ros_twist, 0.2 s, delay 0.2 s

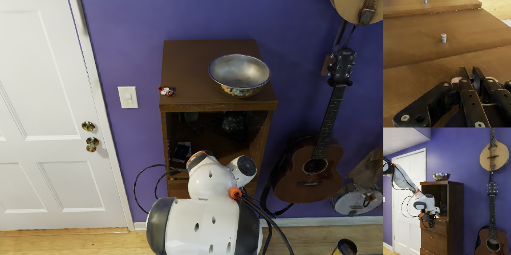R 540 -63 152, 33 26 -91, -5 96 26, 12. Camera -207 2 1199, 74 2 -68, 3 -100 0

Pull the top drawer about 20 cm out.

twist: {linear: {x: -0.132, y: -0.009, z: 0.000}, angular: {x: -0.01, y: 0.04, z: 0.01}}
gripper: {position: 0.000}
